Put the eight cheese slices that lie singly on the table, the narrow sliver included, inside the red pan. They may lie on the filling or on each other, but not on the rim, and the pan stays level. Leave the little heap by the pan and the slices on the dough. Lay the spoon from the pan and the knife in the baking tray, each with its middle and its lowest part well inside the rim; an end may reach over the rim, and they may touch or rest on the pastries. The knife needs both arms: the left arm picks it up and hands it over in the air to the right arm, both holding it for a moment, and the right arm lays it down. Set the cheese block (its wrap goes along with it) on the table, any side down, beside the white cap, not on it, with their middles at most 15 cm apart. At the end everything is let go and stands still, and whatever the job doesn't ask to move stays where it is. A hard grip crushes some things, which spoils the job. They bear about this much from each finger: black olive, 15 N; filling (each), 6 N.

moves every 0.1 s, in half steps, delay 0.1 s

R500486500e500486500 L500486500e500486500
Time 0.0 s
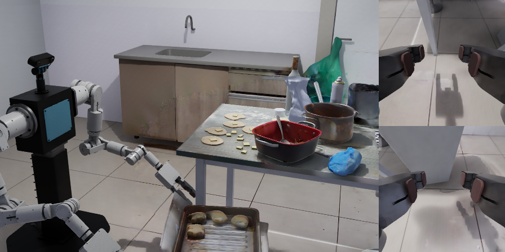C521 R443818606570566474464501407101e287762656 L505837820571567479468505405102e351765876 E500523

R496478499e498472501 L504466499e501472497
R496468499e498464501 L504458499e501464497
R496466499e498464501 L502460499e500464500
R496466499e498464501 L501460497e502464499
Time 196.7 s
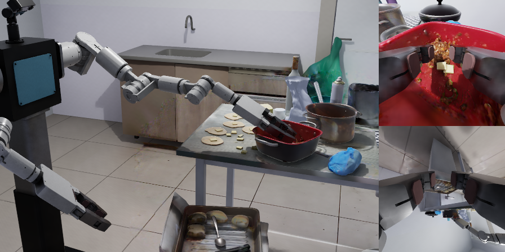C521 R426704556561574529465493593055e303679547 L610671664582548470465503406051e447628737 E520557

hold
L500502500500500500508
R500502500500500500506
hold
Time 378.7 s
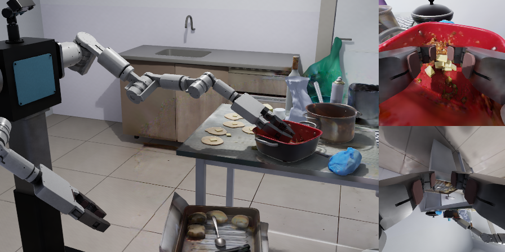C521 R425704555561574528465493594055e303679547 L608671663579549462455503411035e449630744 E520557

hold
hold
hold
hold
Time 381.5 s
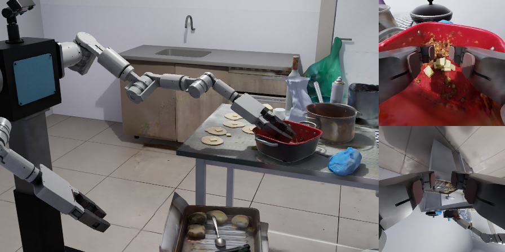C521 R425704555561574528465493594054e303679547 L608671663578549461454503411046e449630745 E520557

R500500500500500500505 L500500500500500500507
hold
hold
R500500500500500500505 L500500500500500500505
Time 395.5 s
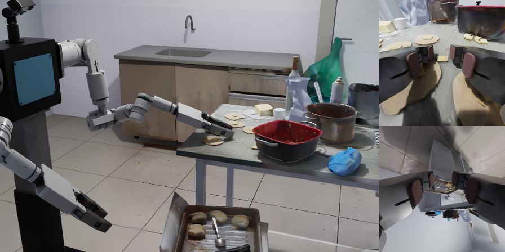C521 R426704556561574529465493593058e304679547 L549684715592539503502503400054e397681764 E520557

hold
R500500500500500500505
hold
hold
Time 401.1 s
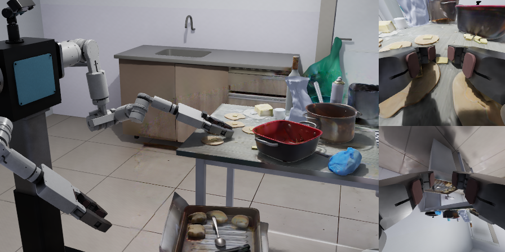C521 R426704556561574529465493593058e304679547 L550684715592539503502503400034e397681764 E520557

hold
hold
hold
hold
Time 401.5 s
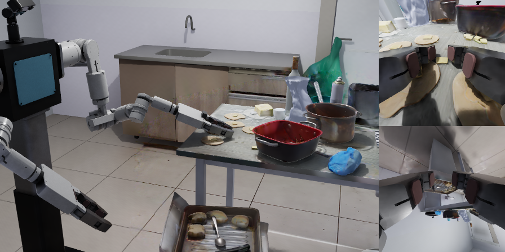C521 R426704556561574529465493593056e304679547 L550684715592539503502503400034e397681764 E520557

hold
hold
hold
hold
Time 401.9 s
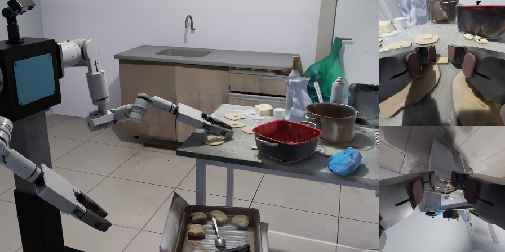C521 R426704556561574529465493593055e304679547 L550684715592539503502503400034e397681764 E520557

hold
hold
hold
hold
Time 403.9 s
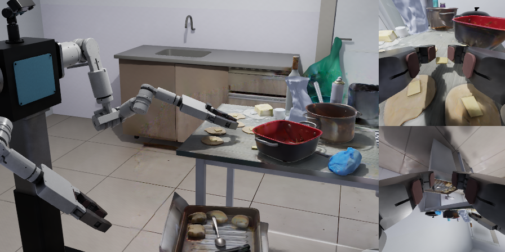C521 R426704556561574529465493593058e304679547 L554673713592539503502503400034e406678758 E520557

hold
hold
hold
hold
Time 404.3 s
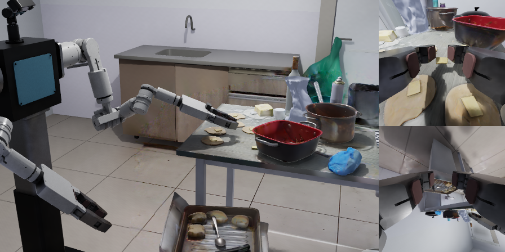C521 R426704556561574529465493593056e304679547 L554673713592539503502503400034e406678758 E520557

hold
hold
hold
hold
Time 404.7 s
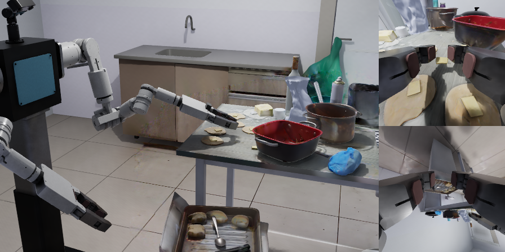C521 R426704556561574529465493593055e304679547 L554673713592539503502503400034e406678758 E520557

hold
hold
hold
R500500500500500500505
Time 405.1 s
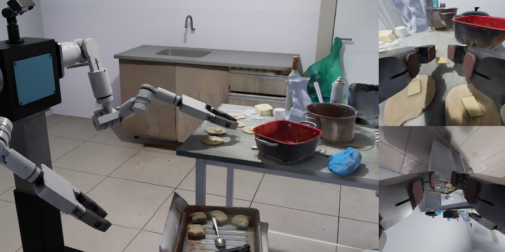C521 R426704556561574529465493593056e304679547 L554673713592539503502503400034e406678758 E520557

hold
hold
R500500500500500500506
R500500500
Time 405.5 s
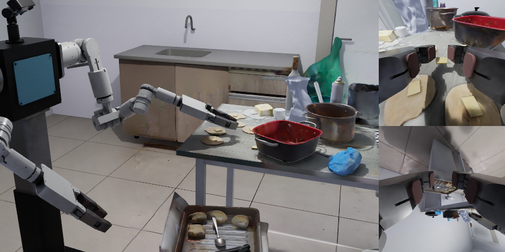C521 R426704556561574529465493593058e304679547 L554673713592539503502503400034e406678758 E520557

hold
R500502500500500500506
hold
hold
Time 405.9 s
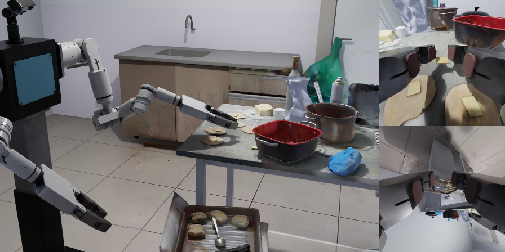C521 R426704556561574529465493593054e304679547 L554673713592539503502503400034e406678758 E520557

R500500500500500500506
hold
hold
hold
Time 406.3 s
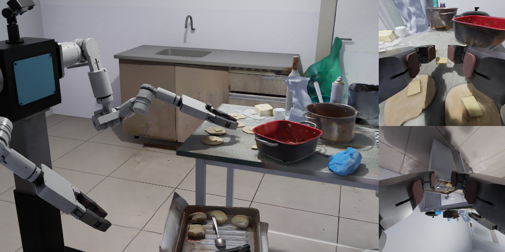C521 R426704556561574529465493593055e304679547 L554673713592539503502503400034e406678758 E520557

hold
hold
hold
hold
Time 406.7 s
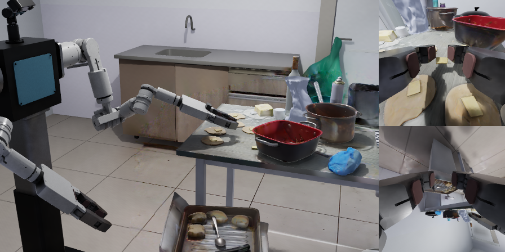C521 R426704556561574529465493593058e304679547 L554673713592539503502503400034e406678758 E520557

hold
hold
hold
hold
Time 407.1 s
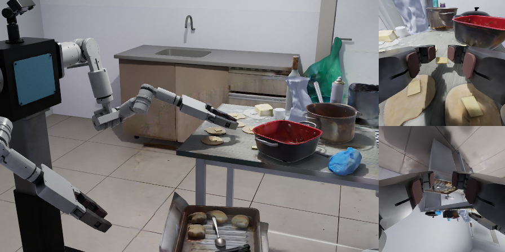C521 R426704556561574529465493593057e304679547 L554673713592539503502503400034e406678758 E520557

hold
R500500500500500500505
hold
hold
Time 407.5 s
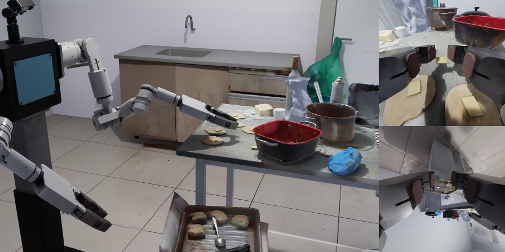C521 R426704556561574529465493593054e304679547 L554673713592539503502503400034e406678758 E520557

R500500500500500500505
hold
hold
R500500500500500500507
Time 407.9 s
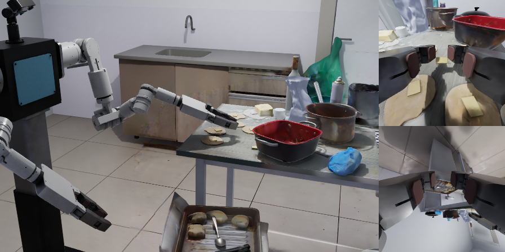C521 R426704556561574529465493593055e304679547 L554673713592539503502503400034e406678758 E520557

hold
hold
R500500500500500500506
hold
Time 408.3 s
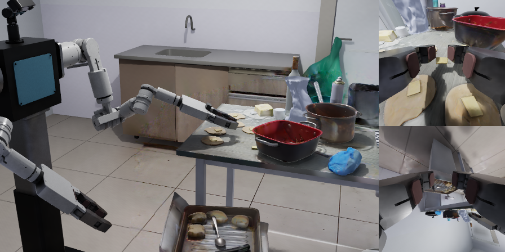C521 R426704556561574529465493593058e304679547 L554673713592539503502503400034e406678758 E520557

hold
R500500500500500500506
hold
hold
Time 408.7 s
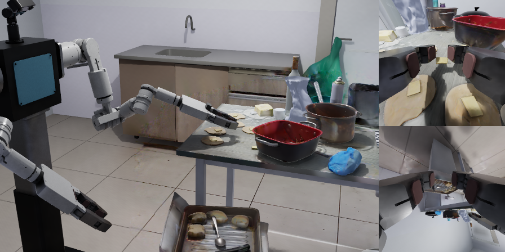C521 R426704556561574529465493593055e304679547 L554673713592539503502503400034e406678758 E520557

R500500500500500500506
hold
hold
R500500500500500500505
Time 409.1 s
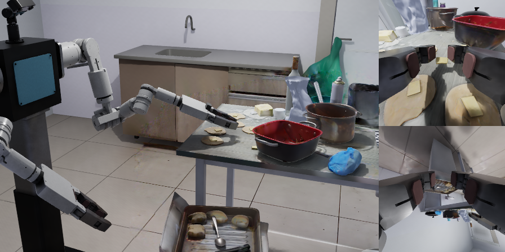C521 R426704556561574529465493593055e304679547 L554673713592539503502503400034e406678758 E520557

hold
hold
hold
hold
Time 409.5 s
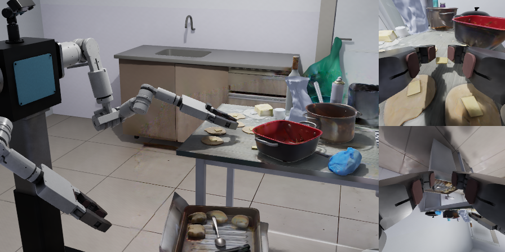C521 R426704556561574529465493593058e304679547 L554673713592539503502503400034e406678758 E520557

hold
hold
hold
hold
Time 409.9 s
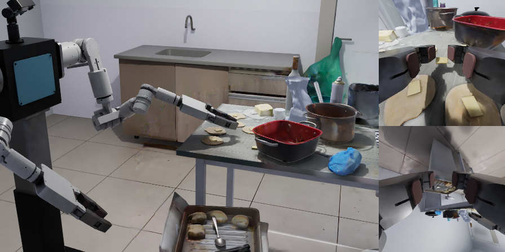C521 R426704556561574529465493593056e304679547 L554673713592539503502503400034e406678758 E520557

hold
hold
hold
hold
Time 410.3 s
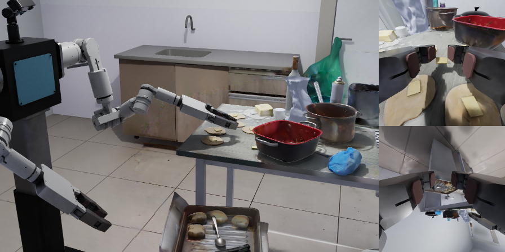C521 R426704556561574529465493593054e304679547 L554673713592539503502503400034e406678758 E520557

R500500500500500500505
hold
hold
R500500500500500500506
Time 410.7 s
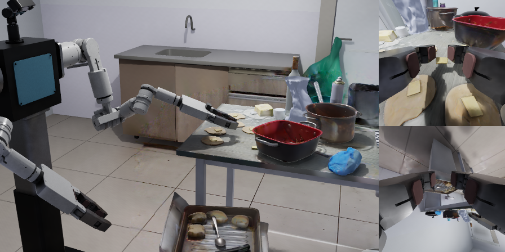C521 R426704556561574529465493593055e304679547 L554673713592539503502503400034e406678758 E520557

hold
hold
R500502500500500500506
L505490490
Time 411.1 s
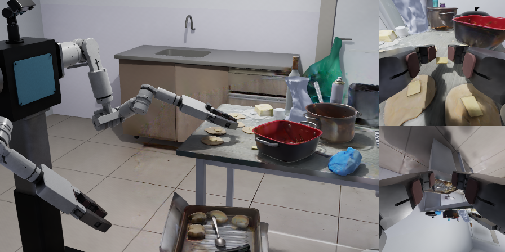C521 R426704556561574529465493593058e304679547 L554673713592539503502503400034e406677757 E520557

L509482481
R500500500500500500505 L520460459500500502500
L529442438498502504500
L536424422498504504500
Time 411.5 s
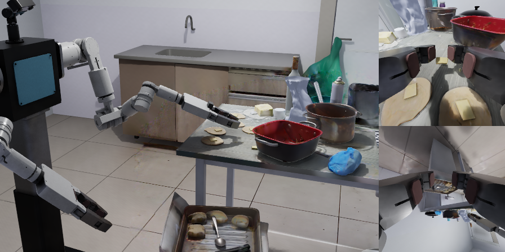C521 R426704556561574529465493593056e304679547 L557669708591541504503503400034e411674752 E520557

L537418418500506504500
L543420413500508502500
L549424413498508502500
L565458418498512504500
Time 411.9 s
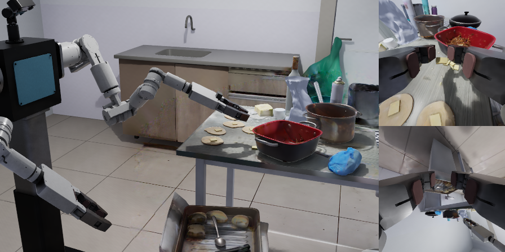C521 R426704556561574529465493593055e304679547 L565654690590544499498503400034e425661739 E520557

L582488423500516502500
L589526439500520502500
L589544451500522502500e540464530
L590554460502520502500
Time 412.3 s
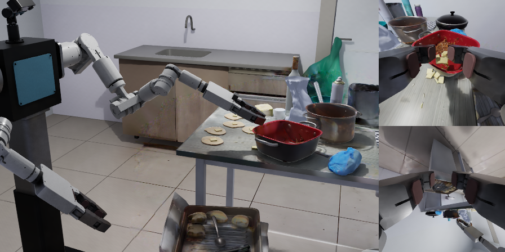C521 R426704555561574528465493594058e303679547 L581655672588546486483502402034e434649735 E520557

L592554460502520502500
L584550463500518502500
L576544467500516502500
L553530477500512502500
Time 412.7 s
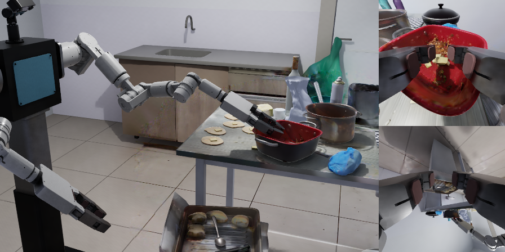C521 R425704555561574528465493594057e303679547 L599667662584548473468502405035e442640738 E520557

L533514488500508500500
L516504495
L506502502
hold
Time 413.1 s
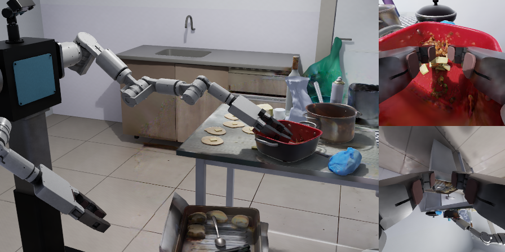C521 R425704555561574528466493594054e303679547 L605670660582548469463502407035e446633738 E520557

R502500500500500500505
hold
hold
R500500500500500500506
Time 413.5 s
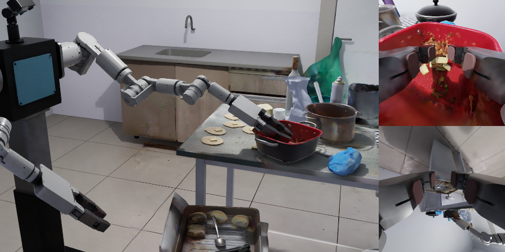C521 R425704555561574528466493594055e303679547 L605670660582548469463502407035e446633738 E520557

hold
hold
R500500500500500500506
hold
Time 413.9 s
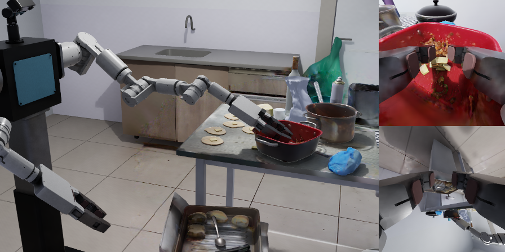C521 R425704555561574528466493594058e303679547 L605670660582548469463502407035e446633738 E520557

hold
R500500500500500500505
hold
hold
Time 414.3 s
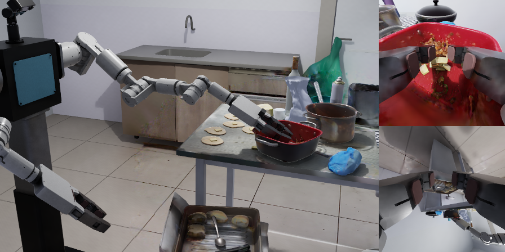C521 R425704555561574528466493594055e303679547 L605670660582548469463502407035e446633738 E520557

R500500500500500500505
hold
hold
hold
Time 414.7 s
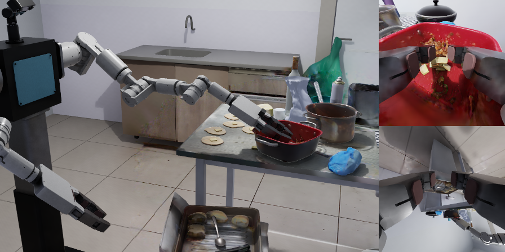C521 R425704555561574528466493594055e303679547 L605670660582548469463502407035e446633738 E520557

hold
hold
hold
hold
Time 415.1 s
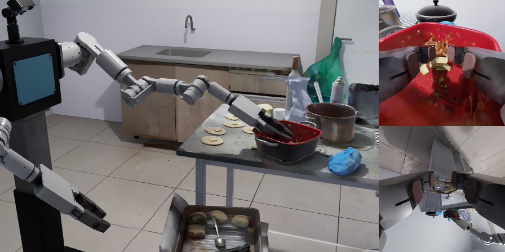C521 R425704555561574528466493594058e303679547 L605670660582548469463502407035e446633738 E520557

hold
hold
hold
hold
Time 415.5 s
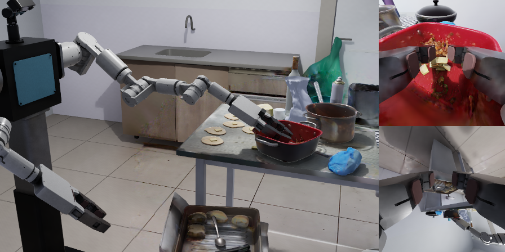C521 R425704555561574528466493594057e303679547 L605670660582548469463502407035e446633738 E520557

hold
R500500500500500500505
hold
hold
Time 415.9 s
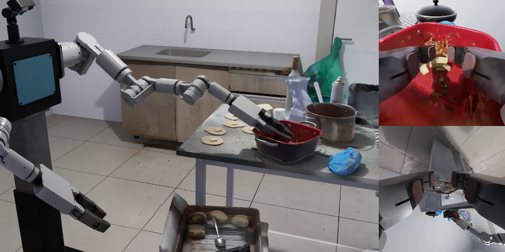C521 R425704555561574528466493594055e303679547 L605670660582548469463502407035e446633738 E520557

R500502500500500500505
hold
hold
R500500500500500500506
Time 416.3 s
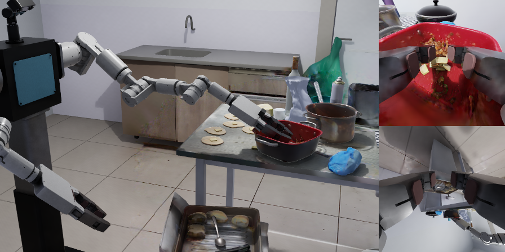C521 R425704555561574528466493594055e303679547 L605670660582548469463502407035e446633738 E520557

hold
hold
hold
hold
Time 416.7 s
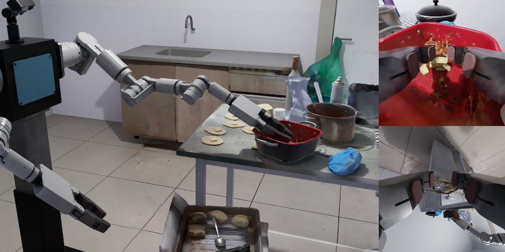C521 R425704555561574528466493594058e303679547 L605670660582548469463502407035e446633738 E520557

hold
hold
hold
hold
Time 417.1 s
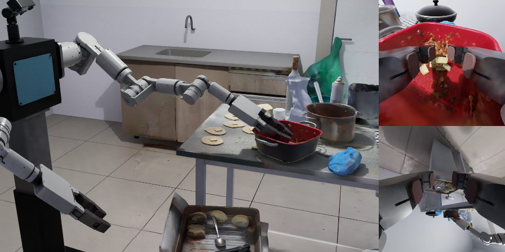C521 R425704555561574528466493594056e303679547 L605670660582548469463502407035e446633738 E520557

hold
hold
hold
hold
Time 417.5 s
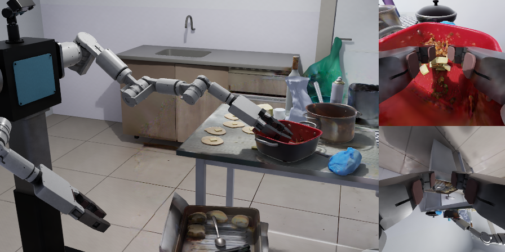C521 R425704555561574528466493594055e303679547 L605670660582548469463502407035e446633738 E520557

hold
hold
hold
R498500500500500500505 L500500500500500500517
